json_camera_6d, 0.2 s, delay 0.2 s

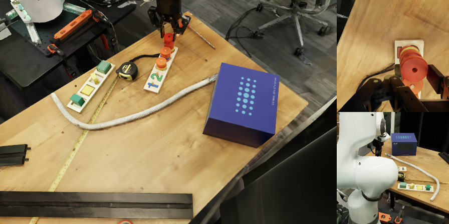R 1 -262 761, 0 45 89, 93 33 -16, 35. Camera 644, 0 -45 -89
{"arm": {"position": [0.001, -0.262, 0.761], "rotation": [0.368, -0.829, 0.420, 0.930, 0.330, -0.163], "gripper": 0.035}}

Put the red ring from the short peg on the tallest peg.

{"arm": {"position": [0.002, -0.259, 0.765], "rotation": [0.367, -0.830, 0.419, 0.930, 0.330, -0.162], "gripper": 0.000}}
